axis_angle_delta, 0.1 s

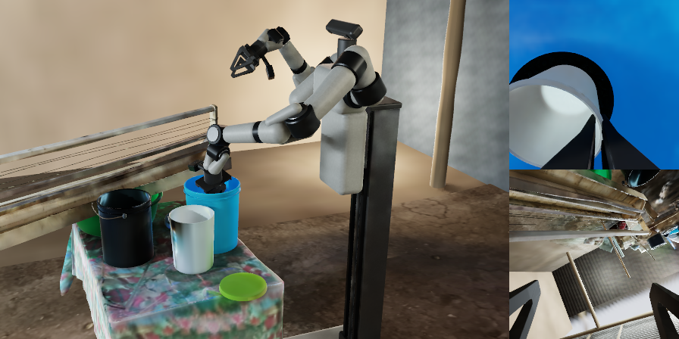R 283 -257 521, 80 4 -60, 28 86 43, 89. L 419 -35 149, -14 -35 -93, -90 -34 27, 4. Camera 880 1716 912, -30 -89 -34, -95 32 0

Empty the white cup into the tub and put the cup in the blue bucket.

left position: 0.2 0.5 -1.0; rotation: 0.67 -0.74 -0.10 1.2; gripper: 0.0
